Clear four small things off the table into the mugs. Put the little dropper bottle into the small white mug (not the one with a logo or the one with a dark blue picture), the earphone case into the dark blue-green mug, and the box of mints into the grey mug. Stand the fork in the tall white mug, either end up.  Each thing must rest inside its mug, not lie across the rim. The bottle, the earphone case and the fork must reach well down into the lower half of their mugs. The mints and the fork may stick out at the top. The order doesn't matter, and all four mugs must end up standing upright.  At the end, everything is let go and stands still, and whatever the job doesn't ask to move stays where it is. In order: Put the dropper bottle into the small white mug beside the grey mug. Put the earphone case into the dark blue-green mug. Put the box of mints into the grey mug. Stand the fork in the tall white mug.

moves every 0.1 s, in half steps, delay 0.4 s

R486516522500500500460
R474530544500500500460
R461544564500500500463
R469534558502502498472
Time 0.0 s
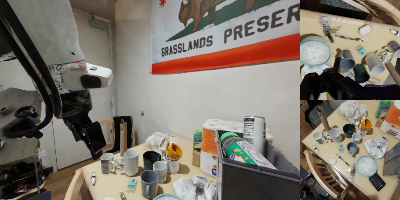C507 R463544322502594534422480559088e348474263

R471528568504502498482
R473522578504504496491
R471522590504504496500
R477516572
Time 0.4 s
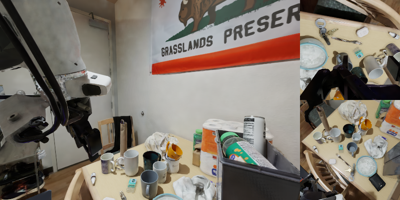C507 R460549327500595532421480558062e348474263

R479514574
R483512580
R483514594
R487514576
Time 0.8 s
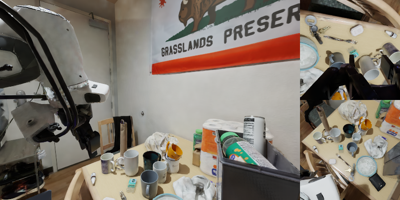C507 R456553337501595532421481558048e348474262

R489516578500502500500
R491518582498500498500
R491518592
R489520598488490490500
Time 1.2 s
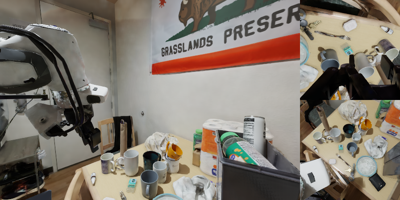C507 R452555348502594533421481558048e351473262

R489522600480482482500
R491520602472476478500
R495520602468472474500
R499520602464470474500
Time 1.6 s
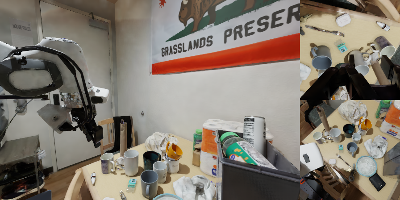C507 R450557359503595532420483557048e356470265

R499522602464470474500
R499524604464470476500
R497526604462470478500
R493530604462470480500
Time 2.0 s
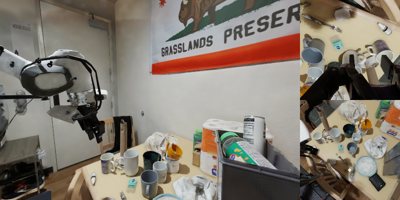C507 R446560370509597523413496549048e361465271

R489534602460470482500
R483538596458470484500
R481542592456472484500
R475548584456472486500
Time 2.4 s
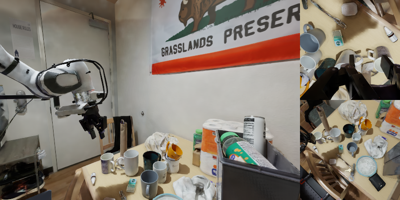C507 R443564385521598506406518530048e368459286

R469554578456472488500
R465562568454474487500
R463566558454474487500
R461572546454476489500
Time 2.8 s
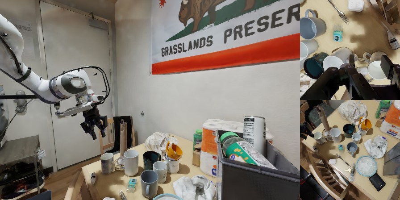C507 R438570397531595491406532509048e377457302

R462576538454476489500
R464578528452476489500
R464580522452476489500
R470578518454480491500
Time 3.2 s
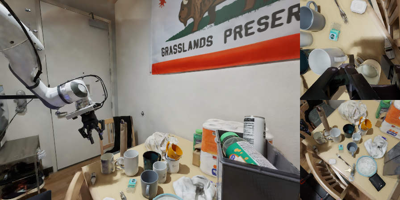C507 R431579404539589476408537486048e386459318

R478572516460482494500
R486560514466486494500
R494548514472490494500
R500536514478492496500
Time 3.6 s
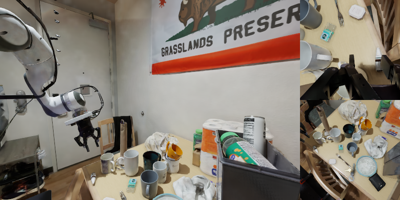C507 R424591405547580462413534464048e392465334

R504528516482492496500
R508520516484494496500
R508514514486494496500
R508512514486494496500
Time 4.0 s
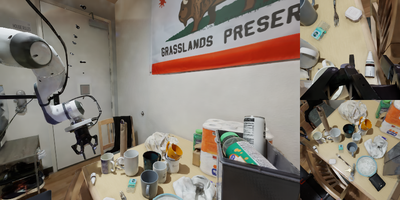C507 R421601404551572453417529453048e396473346

R508512512488494496500
R508512512488494496500
R508508512490494498500
R510502512492496498500
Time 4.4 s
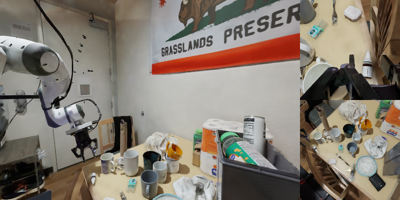C507 R420606405552569450418526449048e397477351

R510496512494496496500
R512492512494496496500
R510492512496496496500
R510492512496496496500
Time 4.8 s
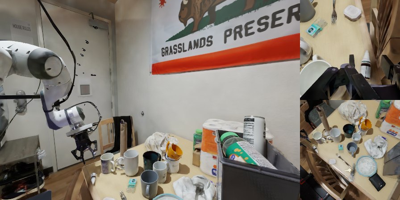C507 R420608405553567448419524447048e398480354

R508494510
R504498506
hold
hold
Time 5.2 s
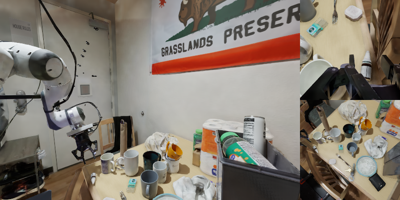C507 R420608405554566448419524446048e398481355

hold
hold
hold
hold
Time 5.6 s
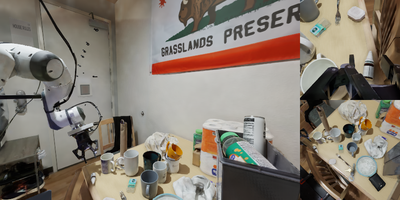C507 R421608406555565448420524445048e397481356

R508510500500502500494
R516522500500502500494
R514540500
R510556502
R502568504
R496574506
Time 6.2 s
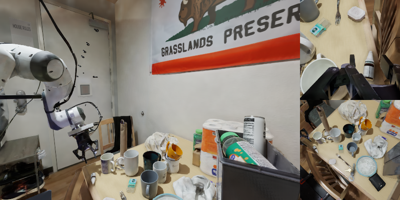C507 R421608406555564447420524445044e398482356

R494574508506502502500
R494568510508504502500
R494556510508504500500
R496548512508504500500
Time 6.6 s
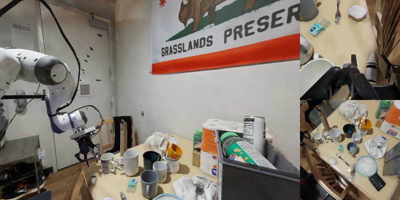C507 R424614405556563446420523444042e399485359

R494542512508502500500
R494538510508502500500
R494536510508502500500
R494534508508502500500
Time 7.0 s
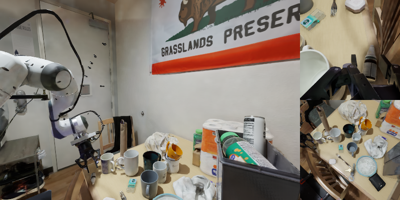C507 R424622405555563445420522444042e400490363

R494528508508502500500
R492526506508502502500
R488526504510504502500
R490522504510504500500
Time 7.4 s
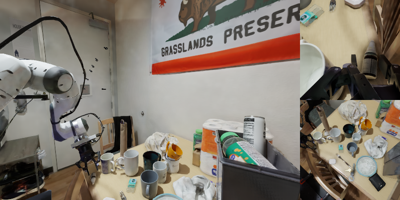C507 R424626405556563445420522444042e400493365

R490518504508504500500
R492516504508502500500
R492514506508502500500
R494514506508502500500
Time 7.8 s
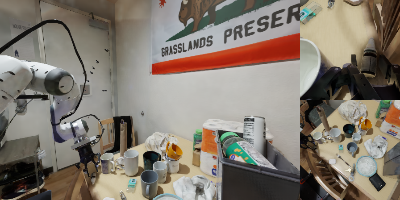C507 R423628405555563445420522444042e400494365

R494512506508502500500
R496510504506502502500
R498508500
R498504498
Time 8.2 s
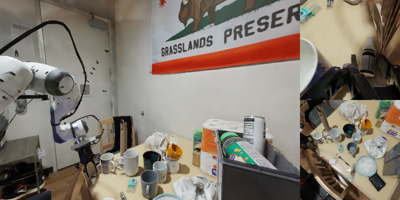C507 R423629405555563445420522444042e400495366

hold
R498500496
R498498496
R498498496
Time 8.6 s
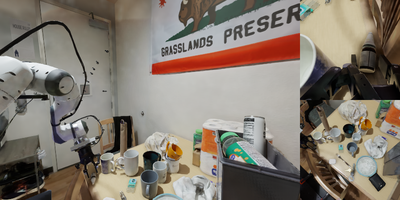C507 R422630406555565447419523446042e400495366

R500498496
R500498496
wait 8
R498496500
hold
hold
hold
hold
hold
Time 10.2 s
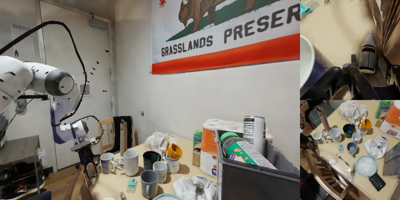C507 R423631406554565447419523446042e400495366

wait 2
R500500500500500500460
R500500500500500500460
R500500500500500500462
R500500500500500500471
R500500500500500500473
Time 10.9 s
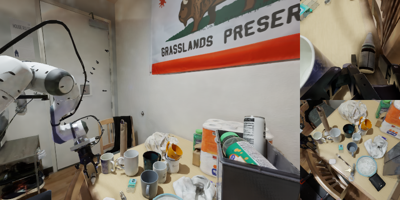C507 R422630406555565447419523446040e400494366

R500500500500500500473
R500500500500500500473
hold
hold
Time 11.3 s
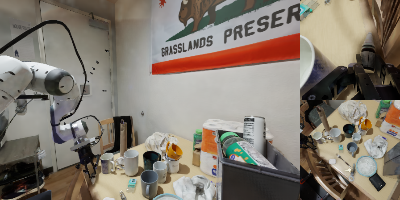C507 R422630406555565447419523446027e400494365

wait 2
R498476498
R498450496
R500416496512506498490
R500388494524512498490
R504370492534520498490
R508364488542524498490
R516368478546526501490
R524374470546528501490
R544392458546530501490
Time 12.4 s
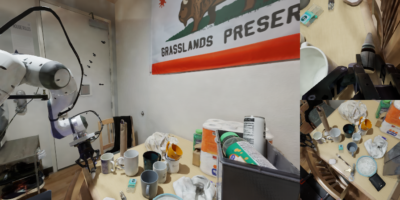C507 R422621407553568450418527450027e399487359

R563408453546530503490
R577438455544530502490
R584462459540530504490
R570482469532524504490
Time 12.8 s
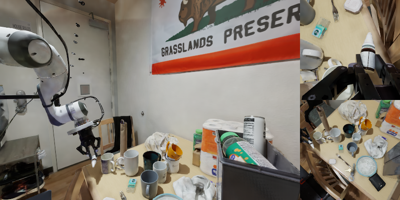C507 R426602407547579460412536468027e396471343

R570492481530524506490
R572496491530524506490
R566498497526522506490
R574496501528524506490
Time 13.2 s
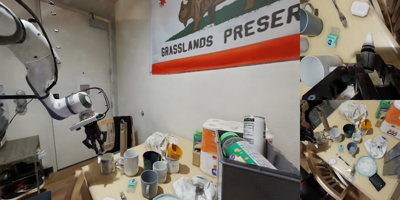C507 R438592401541587472409539489027e393462327

R578496507528524508490
R570496509526522508490
R576496511526522510490
R582496515526522512490
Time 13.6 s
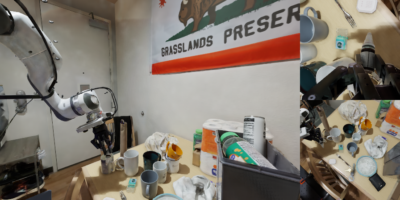C507 R449592399535591480407537505027e394461321

R576498517524518510490
R584500521524520512490
R590504525524520512490
R584508529520518512490
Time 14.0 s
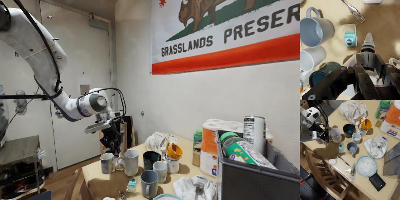C507 R461591399530595490408532523027e396461320

R592512531522520514490
R596516533524520516490
R590516533520518514490
R596518531520518514490
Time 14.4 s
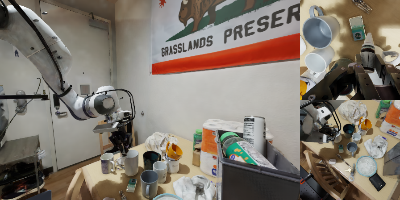C507 R472589398525597499410523538027e399461319

R600520533522520516490
R592520535520518516490
R598522535514510512490
R600524537508502508490
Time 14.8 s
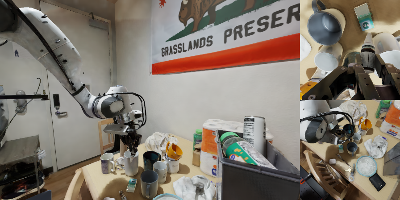C507 R483589400519598508415512551027e405463320

R596524539504498506490
R580524535500496506490
R568528531498496506490
R556530527498496506490
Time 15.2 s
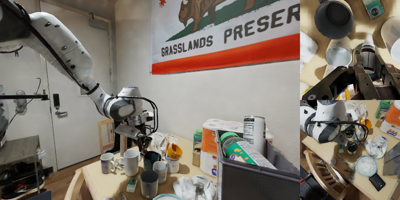C507 R496590400515598516420502560027e412467322

R550528525498494506490
R544528520498494506490
R538526516496494506490
R534524516496496506490
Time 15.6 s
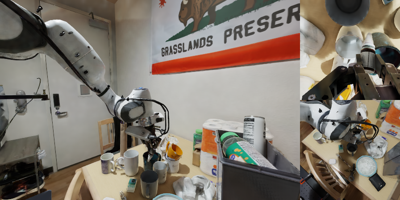C507 R507592403515597518421501561027e419471325

R530522516496496506490
R528520514496496506490
R528520514496494506490
R526520512496494506490
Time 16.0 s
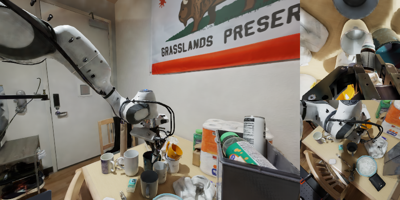C507 R512594404515597518421501561027e423474327

R520518512496496506490
R514518510496496506490
R510516510496496506490
R508514510496496506490
